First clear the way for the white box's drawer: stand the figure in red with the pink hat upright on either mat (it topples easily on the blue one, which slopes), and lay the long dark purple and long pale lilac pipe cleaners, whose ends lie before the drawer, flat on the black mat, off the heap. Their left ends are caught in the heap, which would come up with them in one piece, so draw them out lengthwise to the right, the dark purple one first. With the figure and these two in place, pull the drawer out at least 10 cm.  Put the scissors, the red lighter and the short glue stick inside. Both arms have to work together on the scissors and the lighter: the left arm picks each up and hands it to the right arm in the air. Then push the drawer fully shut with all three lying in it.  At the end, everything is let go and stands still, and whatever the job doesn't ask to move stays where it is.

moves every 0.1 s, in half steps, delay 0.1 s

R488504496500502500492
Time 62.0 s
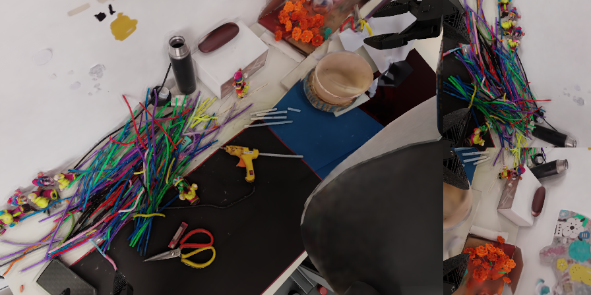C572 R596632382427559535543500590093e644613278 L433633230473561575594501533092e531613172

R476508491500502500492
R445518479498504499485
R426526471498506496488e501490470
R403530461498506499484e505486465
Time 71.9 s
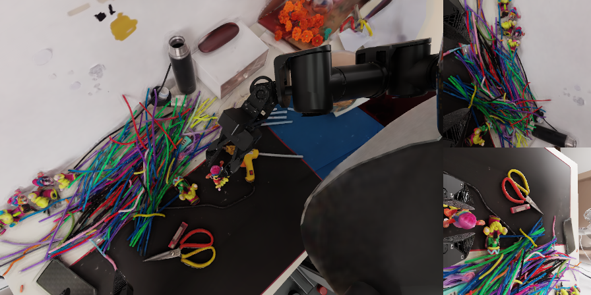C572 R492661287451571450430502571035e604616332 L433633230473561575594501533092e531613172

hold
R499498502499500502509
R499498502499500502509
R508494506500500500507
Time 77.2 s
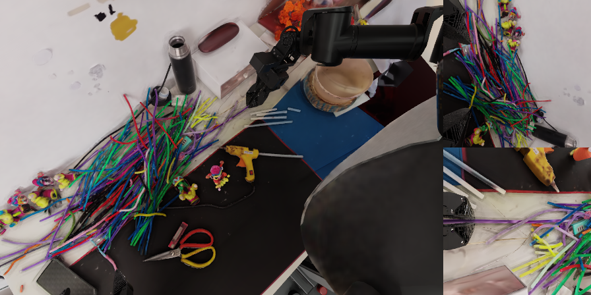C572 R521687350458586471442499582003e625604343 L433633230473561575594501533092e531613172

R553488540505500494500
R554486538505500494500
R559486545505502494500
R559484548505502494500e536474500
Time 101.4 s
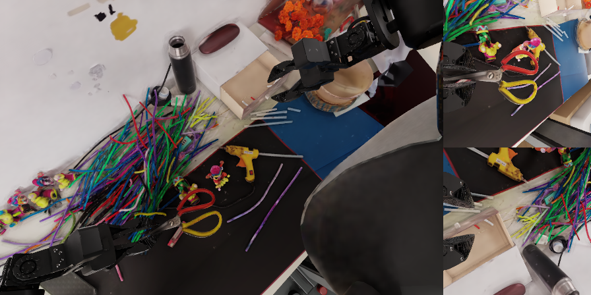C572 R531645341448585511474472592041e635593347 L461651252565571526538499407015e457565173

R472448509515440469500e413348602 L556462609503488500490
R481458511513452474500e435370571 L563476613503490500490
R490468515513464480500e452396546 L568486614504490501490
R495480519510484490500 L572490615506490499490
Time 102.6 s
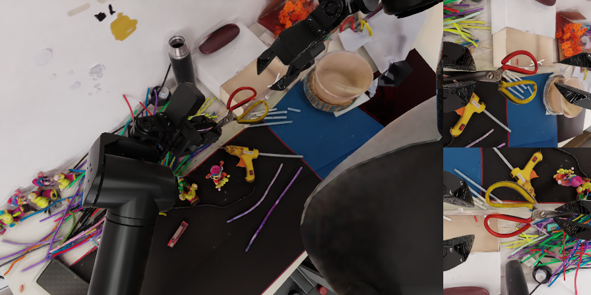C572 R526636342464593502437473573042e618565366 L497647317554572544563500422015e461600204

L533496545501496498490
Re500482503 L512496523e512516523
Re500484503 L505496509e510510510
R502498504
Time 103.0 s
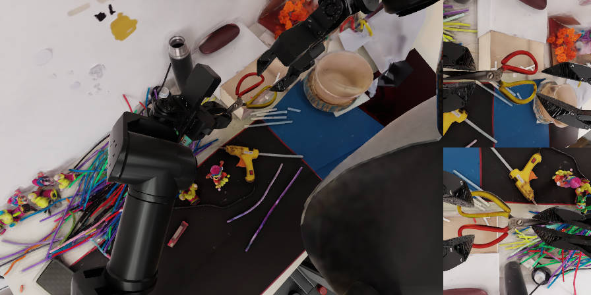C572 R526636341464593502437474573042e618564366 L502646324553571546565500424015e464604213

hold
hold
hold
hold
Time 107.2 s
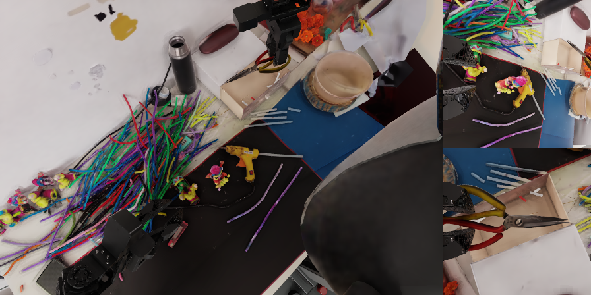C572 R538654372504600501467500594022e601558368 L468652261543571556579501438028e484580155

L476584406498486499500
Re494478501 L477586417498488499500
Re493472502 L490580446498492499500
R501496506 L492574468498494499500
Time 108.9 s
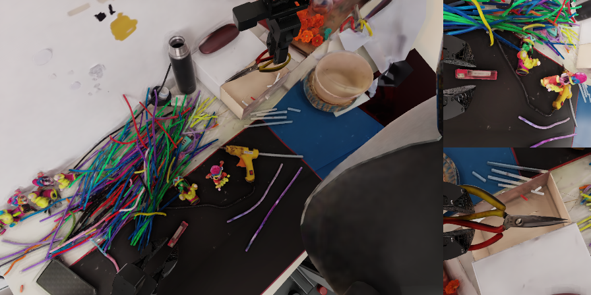C572 R538654372505600502467500594022e600553369 L463678241538571560584500446028e494588154

R500508500501502496490 L499510502500504500500
R500518500502502491490 L500520503500508500500
R500534497501504480490 L501534506500510500500
R501546498501506473490e404508485 L501542506500508500500
R496552502504502480490e419510483 L500534503
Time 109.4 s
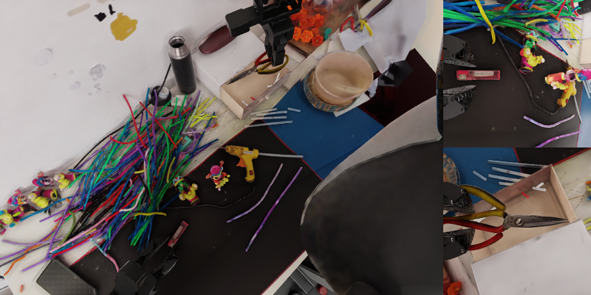C572 R538658372514599502469502595022e592554368 L462683241541571558582500442028e491590157

R498550512507500488490 L502520501
R497550516509498502490 L500506500500500500471
R497554510509494515490 L498500499500500500471
R497548510508492522490 L498500499500500500480
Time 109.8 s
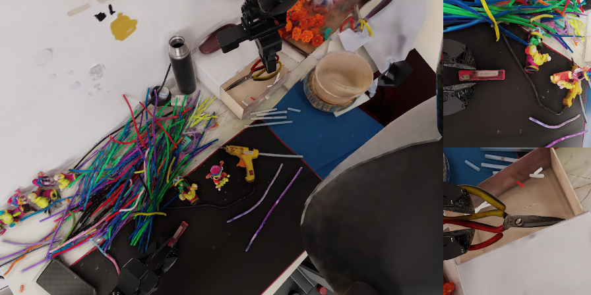C572 R536668375517598508468498595022e583558366 L462686241541571557581500441018e490593159

R497546507508490522490e552516509 L500500500500500500484
R495544509510490523490e553514507 L500500500500500500484
R501542508508492525490 L500500500500500500484
R502540507507494526490
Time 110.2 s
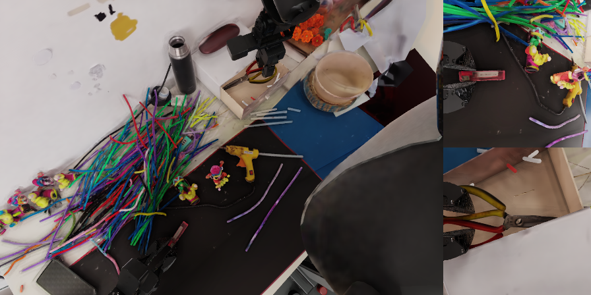C572 R533676378498599516463484592022e593562367 L462686241541571557581500441016e490593159

R502540504506496525490
R502536504501498524490
R502532504498498524490
R506526502495500519490
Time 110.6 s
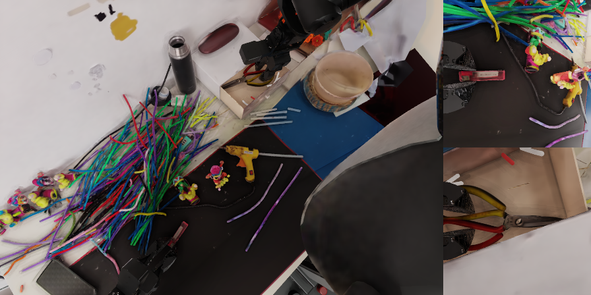C572 R531682380478596519465474590022e605566367 L462686241541571557581500441016e490593159

R508520496496500512490
R505510497498500506514
R507502498499500502506
R505500497500500500505
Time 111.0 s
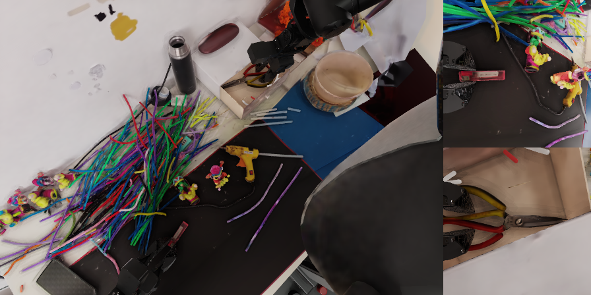C572 R531685380471594517467473591026e612568366 L462686241541571557581500441016e490593159

R503500497
hold
R503502497
R503502497
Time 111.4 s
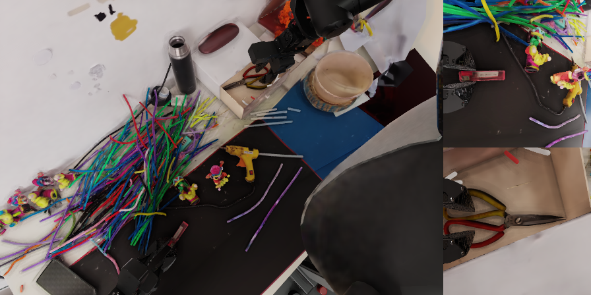C572 R531685380471594517467473590028e612567366 L462686241541571557581500441016e490592159

R503502497
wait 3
R504494498 L500492500
R504488498 L500482500
R507470498 L500456503
R508454496 L499438504500504500490
R513434493 L501412511502506501490
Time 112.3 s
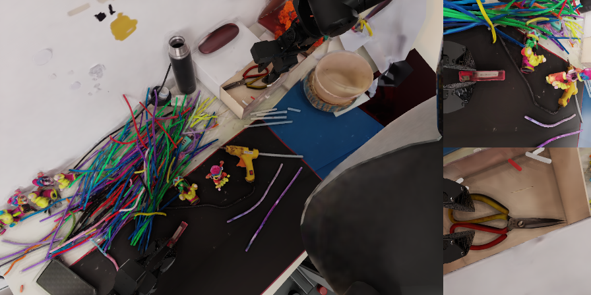C572 R533683379471594517467474591028e614566366 L462683241541571557581499442016e490590157

R516422490 L501396518502506501490
R511412480499498502500 L510396539500508503490
R506408474496494502500 L518406558500508503490
R486410453490488502500e531480494 L535420584502510501490e477496510
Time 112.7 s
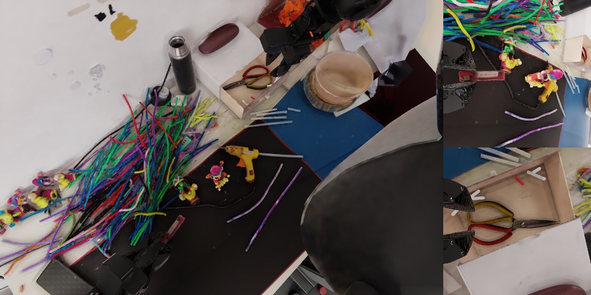C572 R538667375472595515466475591028e622559366 L463662247543571556579499439016e489582153

R474416440487484503500e515484497 L542434601502510501490e458502523
R456422421483478505500 L551444613503512500490
R456426418480474502500 L553452612502512501490
R445430415479474504504 L560468610502512501490
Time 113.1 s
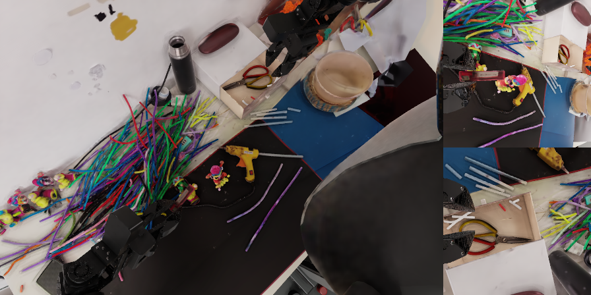C572 R533652361471596501455486588028e624555366 L471651266546571553576499435016e480581158

R442438412482474503500 L566478610502512501490
R444456414482476503505 L571492606499510502490
R442468420483478502500e447512509 L573494607500512503490e473584594
R459482446489484501500e457518506 L579492615503512500490e495610609
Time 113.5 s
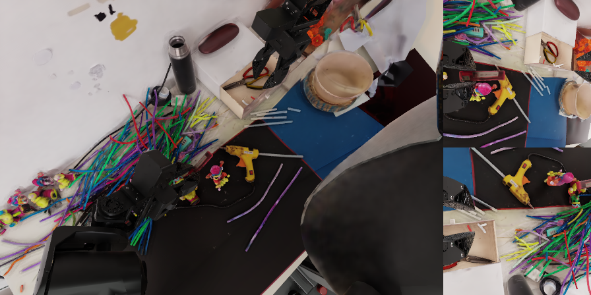C572 R523641343471594482440497580033e616552368 L482648287548572550573499432016e466584173

R469490459492490501500 L584486622505510497490
R488498483 L581486619504510498490
R494498495 L576490616504510498490
L571492606503510500490
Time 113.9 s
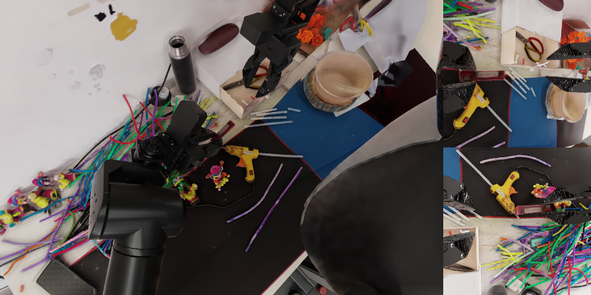C572 R518640336472593476435500576034e610554368 L497648310551571548569500428016e466602196

L566496597501510498490
L549494570501506498490
L530496545
L512498523
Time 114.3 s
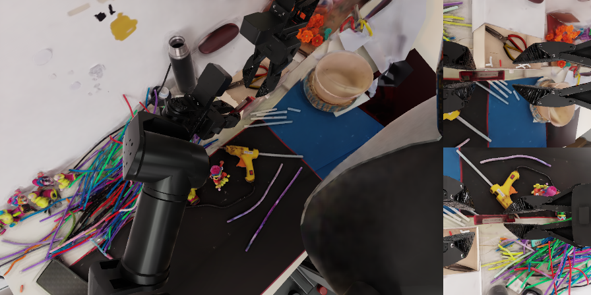C572 R518640336472593475435501576034e610554368 L508647326554571546565500424016e467608215

L505498509
hold
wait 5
R497508497
R495514496500498500500
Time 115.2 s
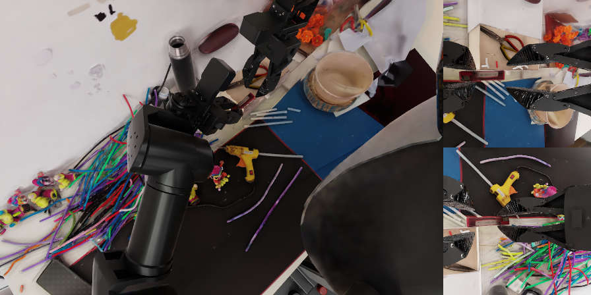C572 R518640336472593475435501576034e610554368 L509647328554571546565500424016e468608217

R493526492500496500500
R495536491
R496538489
R496534492
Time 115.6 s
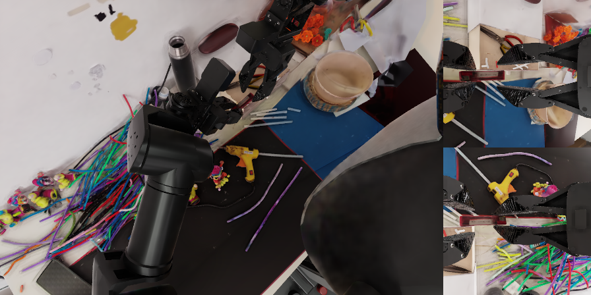C572 R516644335472593475434500575034e608556368 L509647328554571546565500424016e468608217

R497524495
R498518496
R500510497500498500466
R501504498500498500466
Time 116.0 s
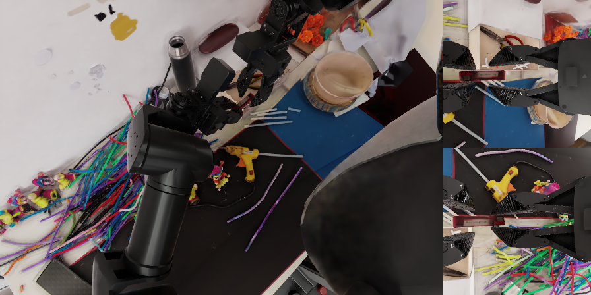C572 R515648334472593475434500575029e606558368 L509647328554571546565500424016e468608217

R503502500500500500476
R503502500500500500484
R502502501500500500484
R503502500500500500484
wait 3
L498500499500502500516
L498500499500502500516
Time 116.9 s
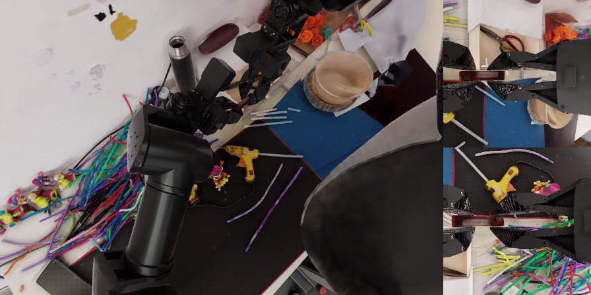C572 R515648334472593475433500574017e606558368 L509647328554571546565500424016e468608217

L498498499500500500514
L500498497500500500506
R503498505 L493490492
R507498508 L487482487
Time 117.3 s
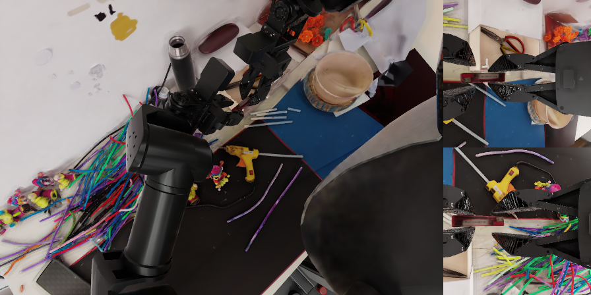C572 R515649334472593475433500574017e607559368 L508646328554571546565500424030e467607217

R516502521 L470470471
R523504532 L457464455500496500500
R525520558 L439470433499490502508
R518532573500502500490 L433480415500486500508
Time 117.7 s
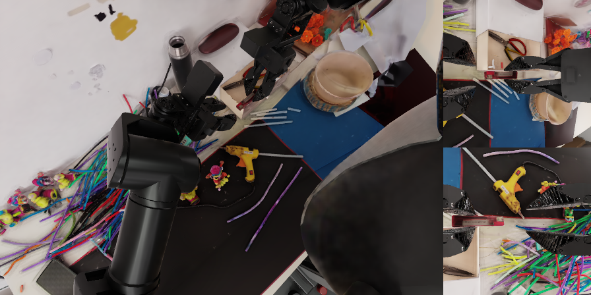C572 R519650338472592474433500574017e611558368 L502641321553571547566500425031e465604209

R513552592501506498490 L422488399500484500509
R509564594501506498490 L419492394499482502506
R508574576e497540495 L417494392499480502507e529452372
R506578553e489546494 L419494391499482502505e542450377
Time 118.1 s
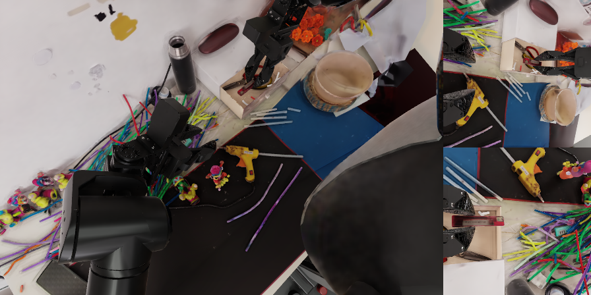C572 R521660356471593476434499575017e614561367 L487638302548570553574500433040e466596186

R501580521 L420494389499482502507
R501582508 L417494389499480502505
R503574500 L425496396499482502505
R504568498 L427498405499482502500
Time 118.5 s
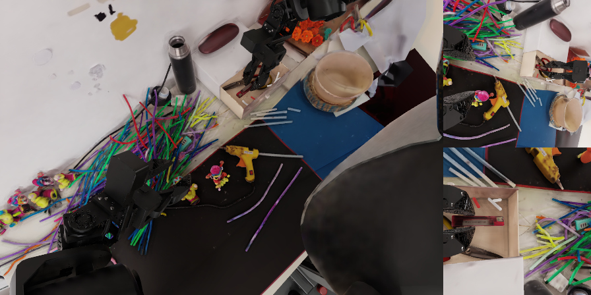C572 R521675360471593476435500576017e611569366 L472636281541570558582500442047e476589165

R500550500 L446498430498486499500
R500538500 L462500454498490499500
R499522502e498522493 L484500479
R500516500e499518494 L495500491
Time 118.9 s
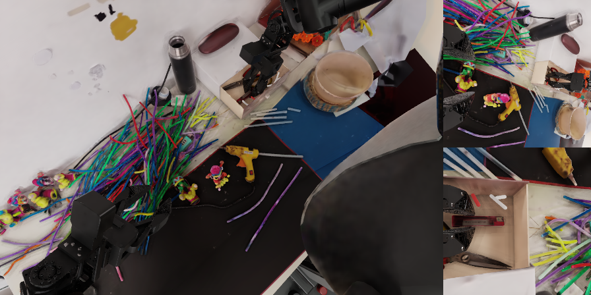C572 R521685360472593476434500576017e609574365 L463635269536571561586500449049e485588158

R498504499497502500514 L501500498
R497496503500502500509
R496496502500500500508
R496496502
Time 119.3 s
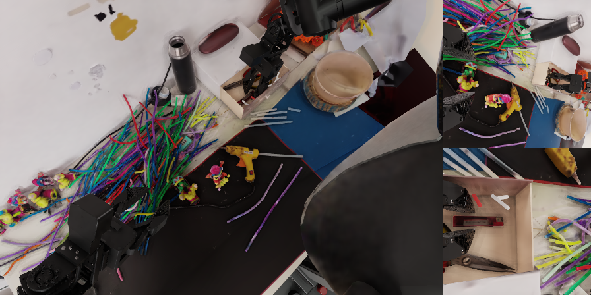C572 R522686360472593475435501576024e609576365 L462635268536571561586500449049e486588158

R495496503
R495496503
R495496503
R496498502
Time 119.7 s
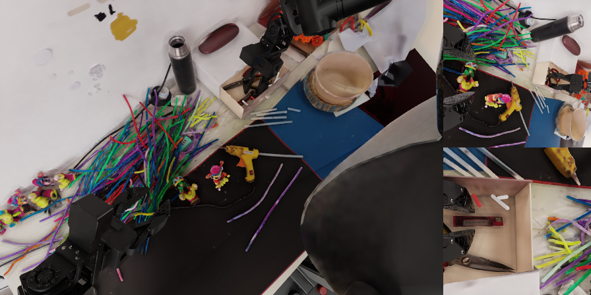C572 R522686360472593475435501576025e609575365 L462635268536571561586500449049e486588158

hold
hold
R500490500
R500484500
R502462501
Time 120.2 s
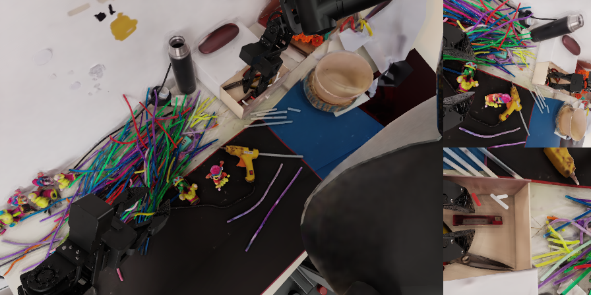C572 R521685360472593475435501576025e609575365 L462635268536571561586500449049e486588158

R503444500
R507420501502504501500
R515408497
R536420493505520497500
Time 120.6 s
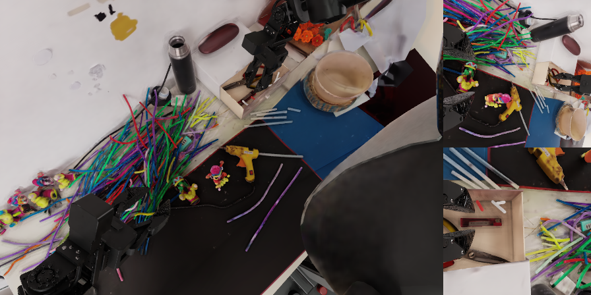C572 R523673360472593476436501577025e614570366 L462635268536571561586500449049e486588158

R553436489510534490500e555482493
R576464476514548486500e546504488
R584484470518560484500
R594510460516564480505
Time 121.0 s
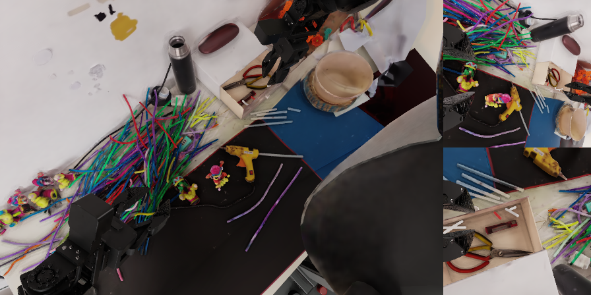C572 R536663359475597493462497592025e623566365 L462635268536571561586500449049e486588158

R591522458519568479505
R599544451519572477505e508550483
R611558445521580471500e512554479
R611568445518570471500e516552477
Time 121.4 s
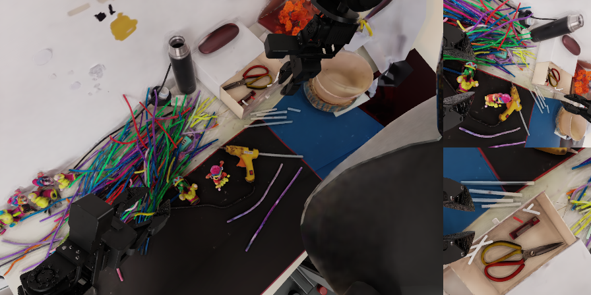C572 R545665355481598507490491599030e624571363 L462635268536571561586500449049e486588158

R613576449515560471500e520550475
R594566460506538477500e519538479
R553544466497508487500
R511514496
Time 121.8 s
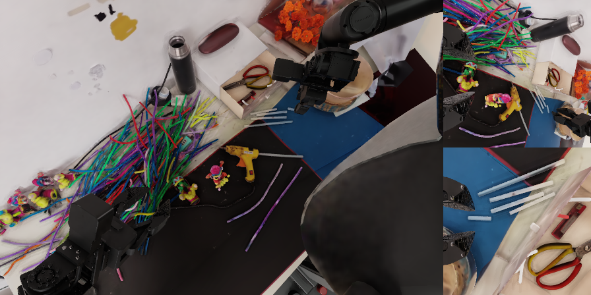C572 R561677347499598520522481596031e627579359 L462635268536571561586500449049e486588158

R505506497
R503502497
R503502497
R504502498
R504502498
R504502498
hold
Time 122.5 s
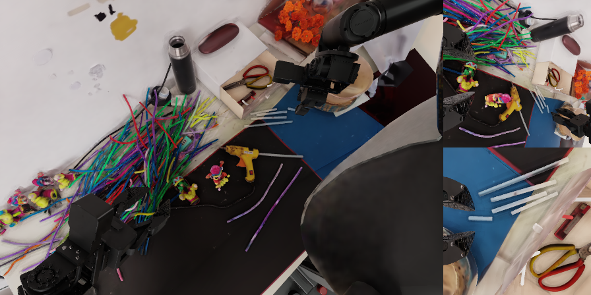C572 R561678347499598520522481596031e627580359 L462635268536571561586500449049e486588158

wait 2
R499510502499502502494
R497520503499506502494
R497530503500506500488
R497538500500504500490
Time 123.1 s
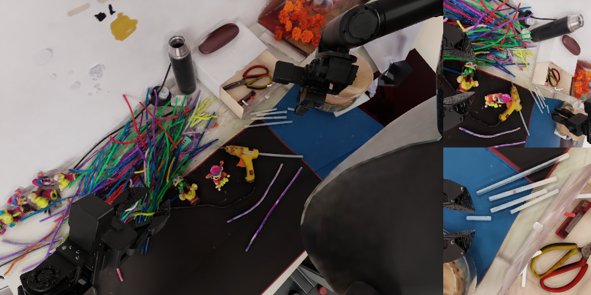C572 R561681347499598520524481595026e627581358 L462635268536571561586500449049e486588158

R500532497498502499492
R501522498
R498510499500500500490
R500504497500500500490
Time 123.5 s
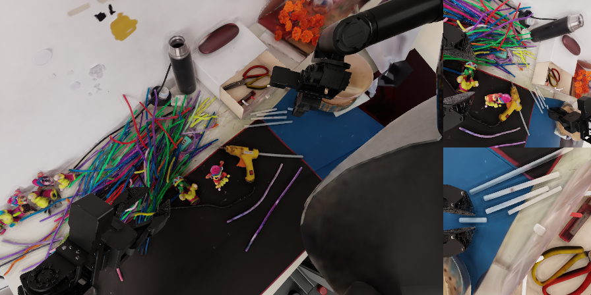C572 R561686347500598520525481595016e626583358 L462635268536571561586500449049e486588158

R501502498500500500492
R500502500500500500494
R500500500500500500495
R500500500500500500495
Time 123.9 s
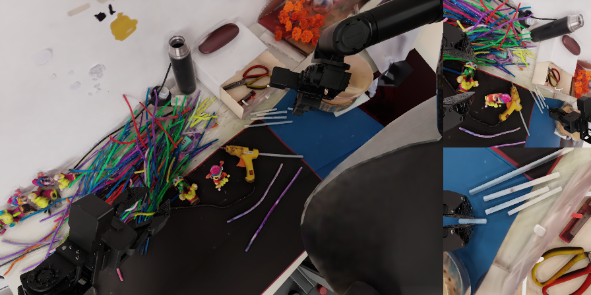C572 R561686347500598520525481595006e626583358 L462635268536571561586500449049e486588158

R500500500500500500495
R500500500500500500504
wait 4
R500492500
R500484500
R493458502497496503500
R485434509495490503500
